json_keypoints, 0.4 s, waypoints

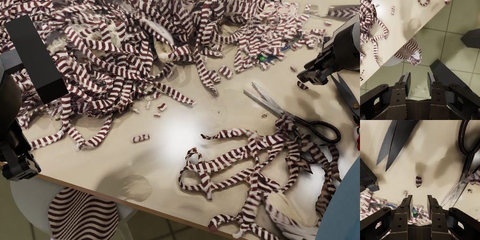R 768 -82 60, 14 45 -88, -95 31 1, 24. L 337 251 292, 3 -3 -100, -68 -74 0, 28. Camera 163 -2 768, 50 16 -85, 31 -95 0
{"right": {"points": [751.1, -135.6, 165.6, 788.5, -88.7, 59.4, 746.9, -75.1, 59.8]}, "left": {"points": [333.1, 254.7, 412.3, 320.5, 233.2, 292.6, 352.9, 268.3, 292.4]}}

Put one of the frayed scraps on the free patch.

{"right": {"points": [752.2, -135.1, 193.3, 789.9, -88.3, 87.2, 748.5, -74.9, 87.3]}, "left": {"points": [323.1, 255.5, 421.6, 308.0, 236.6, 301.6, 340.1, 272.2, 301.6]}}
